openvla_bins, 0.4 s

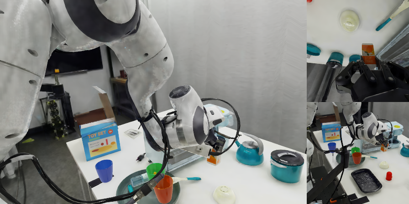R 239 193 780, 47 66 59, -71 -12 70, 39. Camera 577, -9 -95 -28

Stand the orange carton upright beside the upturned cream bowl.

147 153 142 136 128 119 110
